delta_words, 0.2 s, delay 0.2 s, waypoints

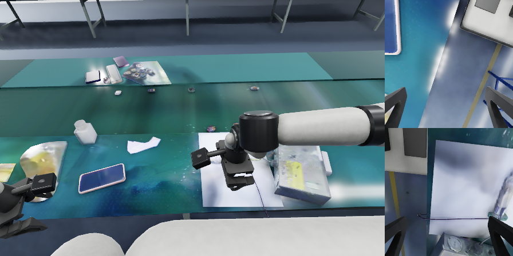R 98 475 285, -1 100 1, -13 -1 99, 89. L -410 517 200, 28 95 10, 35 -1 -94, 89. Base. Camera 630, -1 71 70, 100 2 0

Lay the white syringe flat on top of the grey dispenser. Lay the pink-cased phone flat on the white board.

R right 0 tipleft 1 L down 1 near 1 tipaway 0 B520496500
